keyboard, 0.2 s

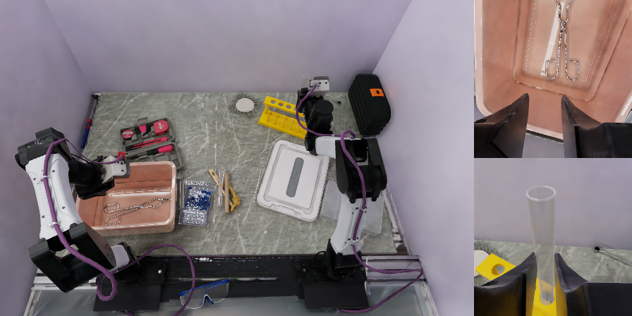R 251 772 749, -10 -5 99, 99 0 10, 18. L -366 768 364, 36 90 23, 28 14 -95, 35. Camera 965, 2 86 52, 100 -2 0

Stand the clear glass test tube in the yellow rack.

R> f21 x18 L> x1
